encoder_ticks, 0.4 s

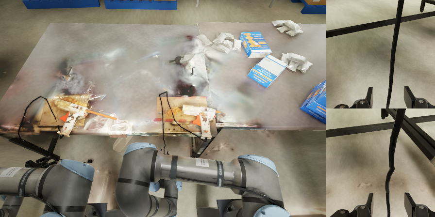R joints -10 -184 -108 13 37 102, 398 -24 264, 77 -23 -59, -29 -96 0, 47. L joints -3 -179 -84 -42 37 131, 374 746 262, 77 -39 -49, -45 -89 0, 47. Camera 70 6 1423, 51 -2 -86, -3 -100 1
1939,-50,814,2196,2467,3206,47,2011,9,1094,1572,2474,3538,47

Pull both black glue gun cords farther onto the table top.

1912,-70,840,2225,2463,3161,0,2001,1,1098,1587,2468,3524,0
